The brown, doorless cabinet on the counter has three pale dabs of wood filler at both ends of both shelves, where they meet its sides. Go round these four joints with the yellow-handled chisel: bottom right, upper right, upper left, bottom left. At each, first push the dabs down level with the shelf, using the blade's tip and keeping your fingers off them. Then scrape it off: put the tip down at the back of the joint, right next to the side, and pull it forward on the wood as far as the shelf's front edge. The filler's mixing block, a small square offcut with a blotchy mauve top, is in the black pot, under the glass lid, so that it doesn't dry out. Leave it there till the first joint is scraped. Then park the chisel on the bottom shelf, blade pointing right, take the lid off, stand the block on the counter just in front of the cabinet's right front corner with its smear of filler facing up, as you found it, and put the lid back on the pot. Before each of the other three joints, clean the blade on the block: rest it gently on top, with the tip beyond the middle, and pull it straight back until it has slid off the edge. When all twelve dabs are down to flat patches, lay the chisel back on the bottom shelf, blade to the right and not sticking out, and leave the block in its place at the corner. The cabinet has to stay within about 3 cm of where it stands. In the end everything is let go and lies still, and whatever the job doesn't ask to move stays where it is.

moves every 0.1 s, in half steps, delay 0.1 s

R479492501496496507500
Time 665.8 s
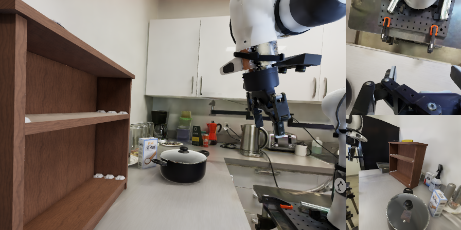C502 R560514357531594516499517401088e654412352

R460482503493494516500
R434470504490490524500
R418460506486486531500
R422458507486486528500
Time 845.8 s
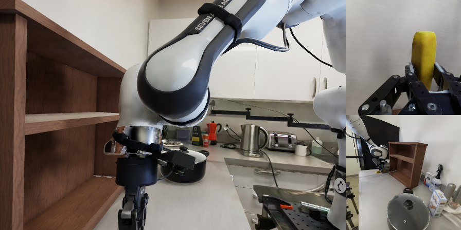C502 R483566315506596472499472404034e572430344

R494524500500498494490
R496524499
R496526499500498494490
R497528500500498494490
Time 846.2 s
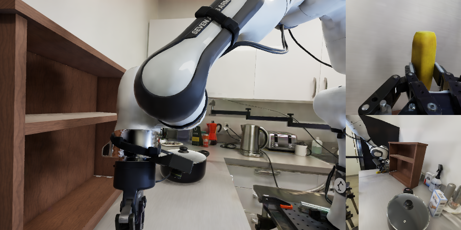C502 R483567315506596473499473404034e571431344

R499528499500498494490
R500528500499498493490
R500526500499498493490
R500526500499498493490
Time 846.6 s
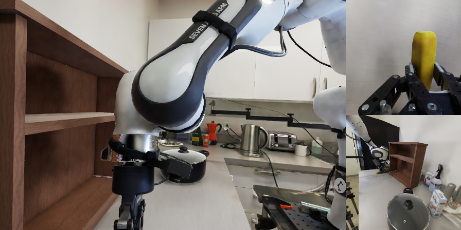C502 R483569315507596473499473404034e570432343

R500528500499498493490
R500528500499498493490
R500530500499498493490
R500500500500500500490
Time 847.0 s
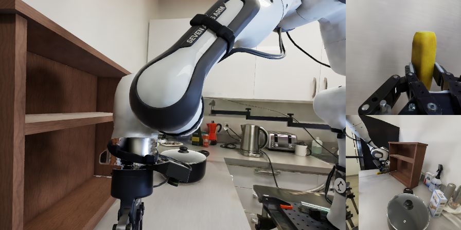C502 R482571315507596473499473404034e569433343

R500500500
hold
hold
hold
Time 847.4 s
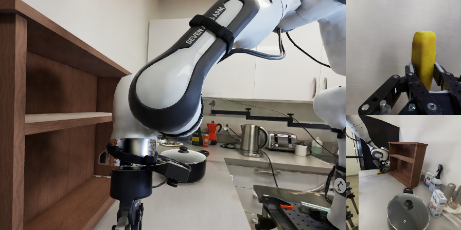C502 R482571315507596473499473404034e569434343

hold
R494488506
R487476510
R466466511
R449460514500498497490
R445468513499494493490
R448478510499490490490
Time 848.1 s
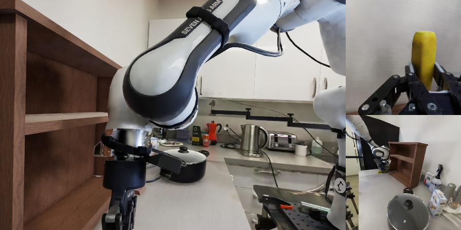C502 R476564315506596472499472404034e569434344

R458512511503498494490
R466544508506504500490
R483550506506502497490
R493542504504496496490
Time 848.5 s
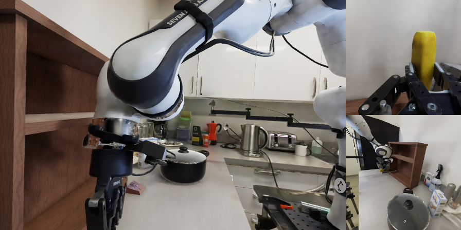C502 R472564316507596471498471404034e567436344

R493532501504496496490
R492524500503496497490
R493524501501496496490
R496526501503496494490
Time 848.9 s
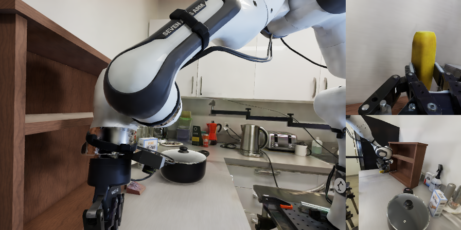C502 R471567316507596472498472404034e565438344

R496528501503496494490
R497528503503496494490
R499528501501496493490
R499528501501496493490
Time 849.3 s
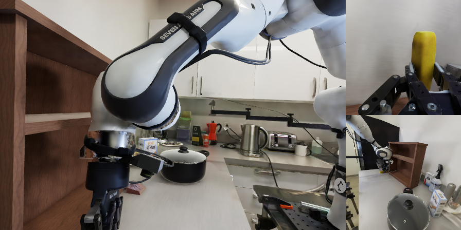C502 R471569316508596472498472404034e564439344

R500526503501496493490
R500528503501496493490
R501528504501496493490
R501530504501496493490
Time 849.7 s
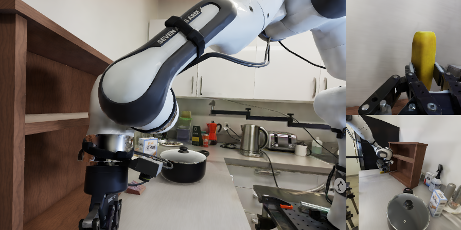C502 R471570316508596472498472404034e563440343

R501530504501496493490
R501530504500496492490
R500500500500500500490
R500500500
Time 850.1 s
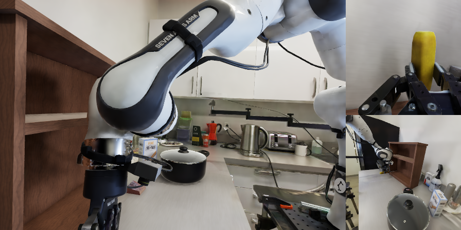C502 R471572316509596472498472404035e563441343

hold
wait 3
R503484500499496496490
R503464500499492493490
R493472501501498496490
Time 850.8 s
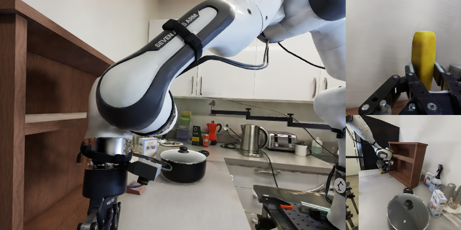C502 R470570315509596472498472404035e563441343

R484484507504502501490
R490494507504500499490
R499500507503496494490
R501506507503494494490
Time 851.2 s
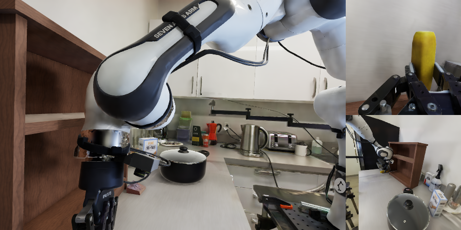C502 R468568315508595471497471404034e563440343

R501512507503494492490
R501516507503496492490
R501520507503496492490
R500524508503496492490
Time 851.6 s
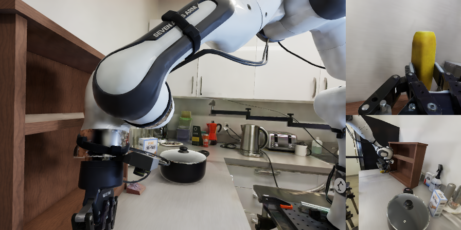C502 R469567315509595471497471404034e563441343

R500526508504496493490
R497526508504496493490
R497526508504496493490
R497526508503496492490
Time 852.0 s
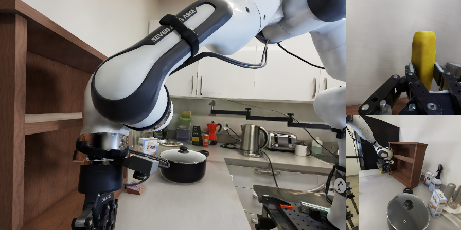C502 R469570315510595471497472404034e562442343

R497526508503496492490
R497526508503496492490
R497526508503496492490
R500500500500500500490
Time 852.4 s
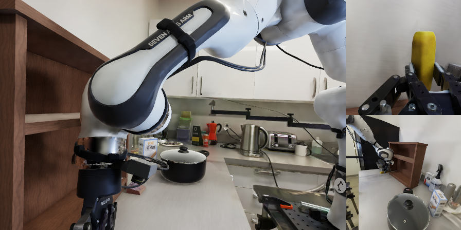C502 R469571315511595471497472404034e561443343

R500500500
hold
hold
hold
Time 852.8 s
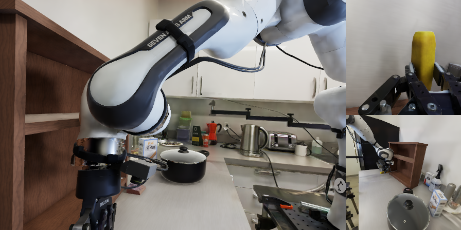C502 R468571315511595471497472404034e561443343

R513500501
R524500501
R538498501500500497490
R549496499
R558494499
R562494497500500497490
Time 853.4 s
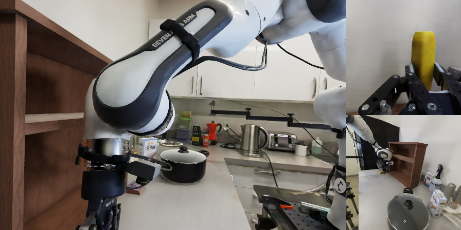C502 R473571315512595471496472404035e563441343

R566492496
R569492496500500497490
R569490496
R571490497500498497490
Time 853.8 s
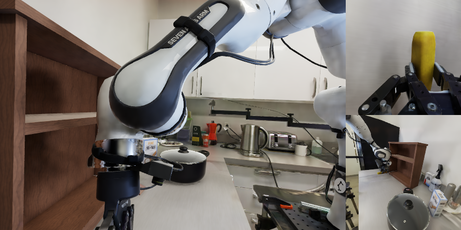C502 R481571314513595472495472404035e566437343

R571490497
R572490496499498496490
R572488496
R572488496
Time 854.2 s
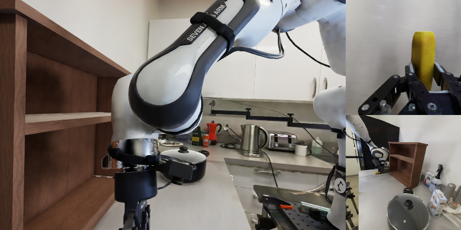C502 R489570313516595472495472404035e570432343

R574488497499500499490
R576488497
R576488497499498499490
R575486496
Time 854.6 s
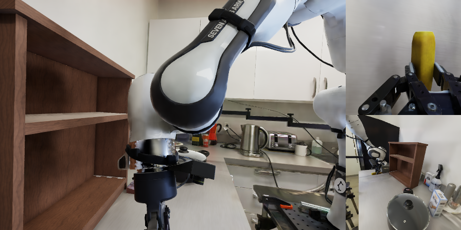C502 R498570312517594471494472404034e574428344

R575462504500500500490
R575438516500504500490
R549436516504520501490
R525444514510534501490
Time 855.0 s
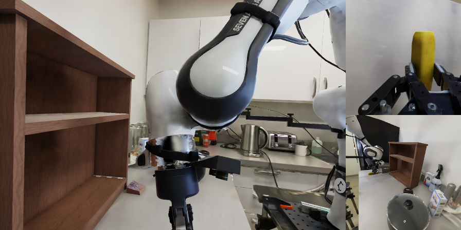C502 R508565313518594471491472404034e581423345

R501464510513544501490
R489482506516548501490
R482494504517550500490
R477498506518552499490
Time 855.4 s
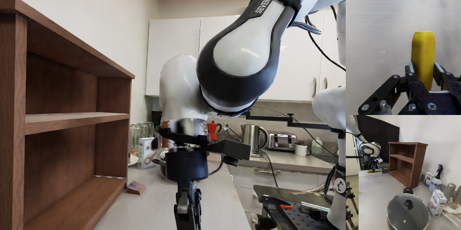C502 R507560313510596473468477408034e587419346

R473498507520552500490
R469498508518552501490
R463500514517550503490
R459502518517550503490
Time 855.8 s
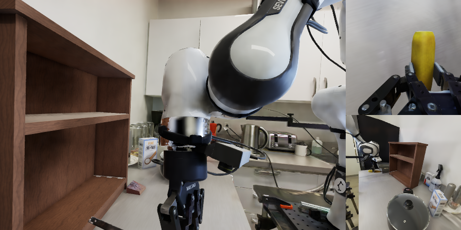C502 R504560312504598478444484419034e588419344

R452506531516552504490
R445508538514552506490
R434512552511552508490
R424514562511550511490
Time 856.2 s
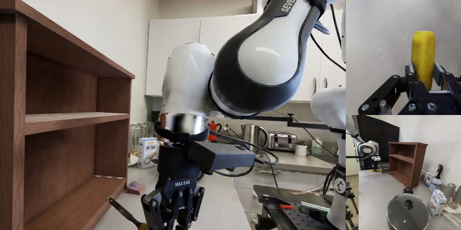C502 R499559316497598483426486434034e588419342

R418516571508546514490
R415516573507540516490e460526494
R418516571506534514490e459528496
R418516571503532514490
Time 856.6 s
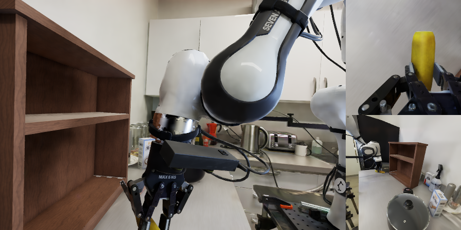C502 R488560327485598489413481454034e585421342

R417516572501532516490
R417516569501532516490
R417518569501532516490
R414518569501532516490
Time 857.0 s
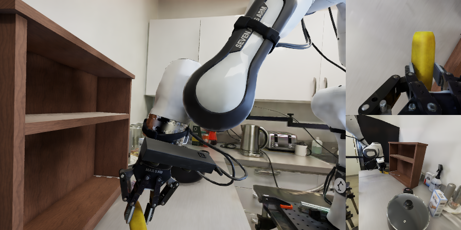C502 R479561339475597492408474469034e580424343

R414520569500532517490
R411520569500530517490
R409522568501528516490
R409522562501526516490
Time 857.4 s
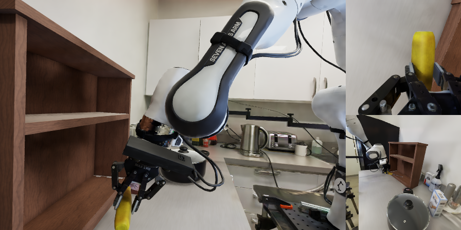C502 R469562349466594497407466484034e575428343

R401522551501522513490
R395524542500518511490
R387526531501512507490
R385528524501508504490
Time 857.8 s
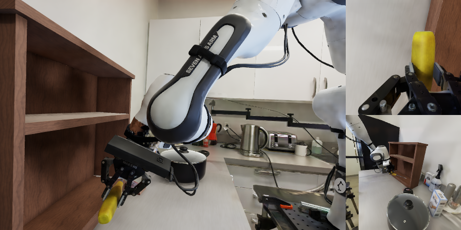C502 R458562356461592501408461494034e569434343

R408528516
R418528508
R425528507
R431526507
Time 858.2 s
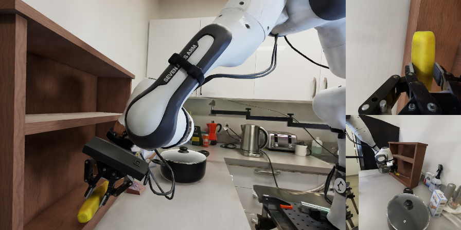C502 R447564358459591502409459497034e564440342

R443522508
R455528508
R465532507
R472534506
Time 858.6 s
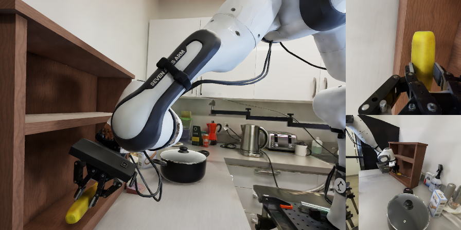C502 R442566358459591502409459497034e561444342

R477530503
R482530501
R484530501
R487532501
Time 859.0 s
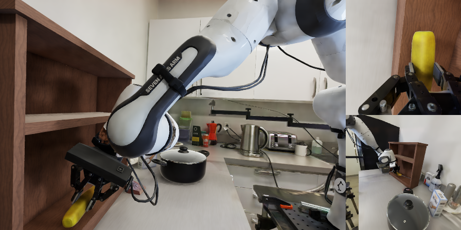C502 R440568359459591503409459497034e559447341

R487534501
R487528501
R487522499
R487518499
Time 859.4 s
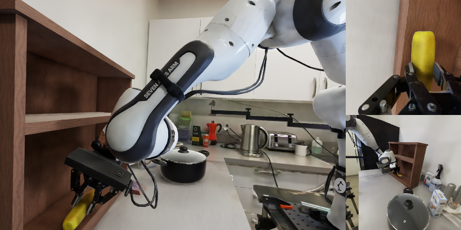C502 R441571359460591503409460497034e558448341

R486514497
R487514499
R487514499
R490514499
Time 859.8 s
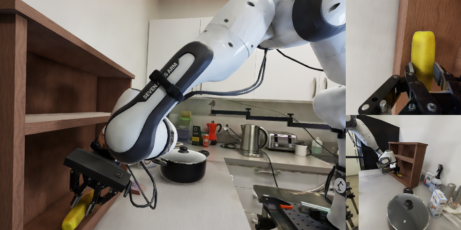C502 R440571359459591503409460497034e558449341

R493512499
R497510500
R501508499
R501508499
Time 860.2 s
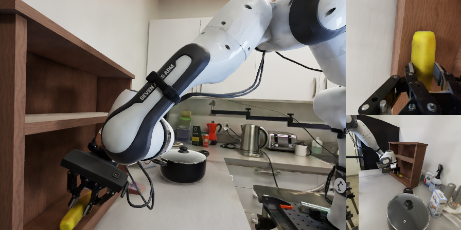C502 R438572359460592502408460496035e557450342

R504508499
R504508499
R504506499
R506506497
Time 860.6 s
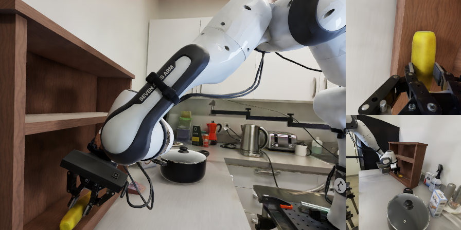C502 R438572359460592502408460496035e557451342

R506504497
R506504497
R506504497
R506504497
R506502497500500500516
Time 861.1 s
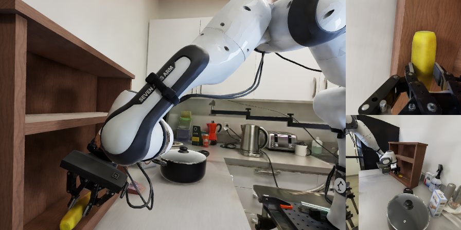C502 R438572359460592502408460496034e557451342

R506502497500500500515
R506502497500500500516
R506498500500500500509
R516474504
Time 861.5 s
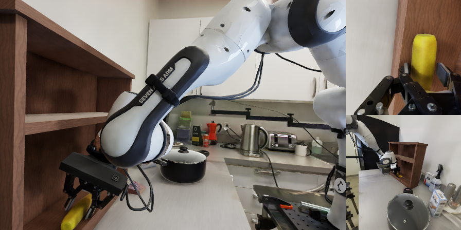C502 R438573358460592502408460495050e557451342

R524454504
R538434504500500500538
R554412506500502500538
R576404506500502500536
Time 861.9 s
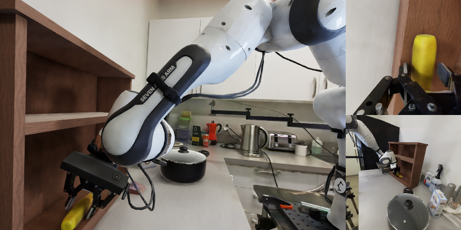C502 R440571358460592502408460494062e559448342

R596404509500502500526
R599418509500502500516
R606422510499502501506
R609426513
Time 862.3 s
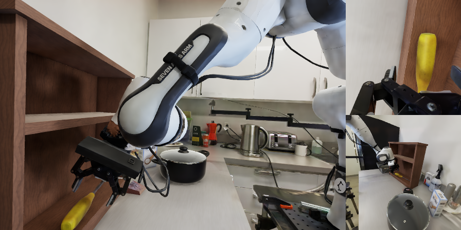C502 R449562357461592501408462494088e565438342

R607428514
R610426511
R613424511
R607428511
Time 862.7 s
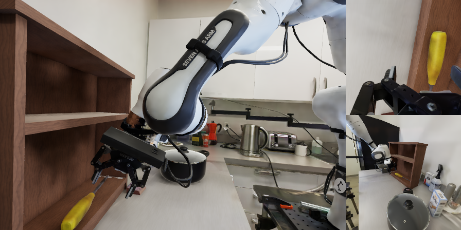C502 R462557358462592502408462494088e574429343

R603430510
R592436510499504504500
R581442510499506504500
R569446507497506506500
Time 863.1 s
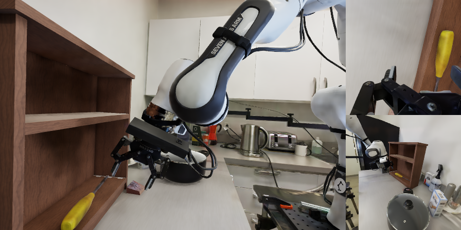C502 R473551358462593502408463492088e583422344

R558452507497508506500
R548458506497508506500
R541462507496508507500
R535464507496508507500
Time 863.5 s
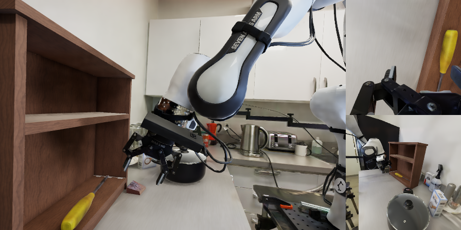C502 R479549358463593503408463491088e588418345

R533464507496508507500
R530464507494508506500
R528464506494508506500
R524466504494508506500
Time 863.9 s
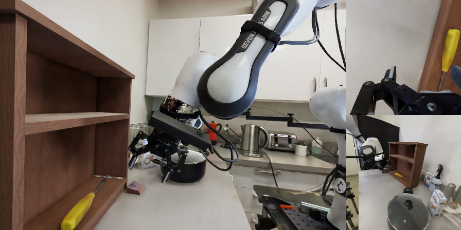C502 R482547359463593503408463491088e591417345

R518470504494508506500
R514472503493506507500
R511474503493506507500
R510474504493506507500
